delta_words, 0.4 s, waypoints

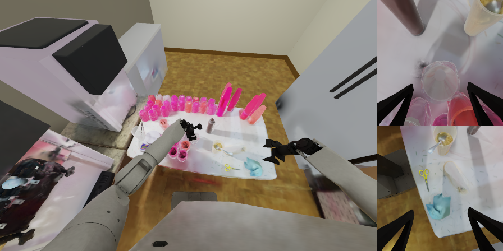R 487 695 225, -39 91 16, 38 0 92, 89. L 45 850 435, 45 89 8, 19 0 -98, 89. Base. Head 0 58. Camera 1001, 0 85 53, 100 0 0

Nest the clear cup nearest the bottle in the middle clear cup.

R right 0 tipaway 0 L right 3 down 7 away 3 tipaway 1 open 1 B500500500
